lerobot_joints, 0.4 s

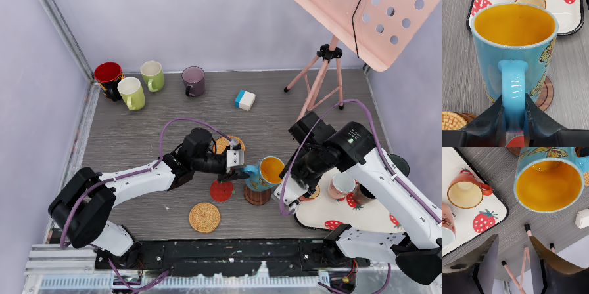R joints 38 67 78 -86 -7 -104, 177 -178 225, 11 26 -96, 58 77 27, 34. L joints -45 86 44 15 41 27, 212 -50 139, 0 -94 -33, -99 4 -13, 16. Camera -172 10 951, 50 2 -86, -1 -100 -2
{"right_j1.pos": 38.4, "right_j2.pos": 66.8, "right_j3.pos": 77.7, "right_j4.pos": -86.4, "right_j5.pos": -7.3, "right_j6.pos": -103.7, "right_grip.pos": 39, "left_j1.pos": -44.9, "left_j2.pos": 86.1, "left_j3.pos": 44.5, "left_j4.pos": 14.9, "left_j5.pos": 41.5, "left_j6.pos": 26.7, "left_grip.pos": 18}

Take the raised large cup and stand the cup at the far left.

{"right_j1.pos": 18.3, "right_j2.pos": 48.4, "right_j3.pos": 70.7, "right_j4.pos": -87.5, "right_j5.pos": -4.2, "right_j6.pos": -106.4, "right_grip.pos": 39, "left_j1.pos": -37.0, "left_j2.pos": 68.2, "left_j3.pos": 38.1, "left_j4.pos": -0.5, "left_j5.pos": 38.2, "left_j6.pos": 23.9, "left_grip.pos": 0}
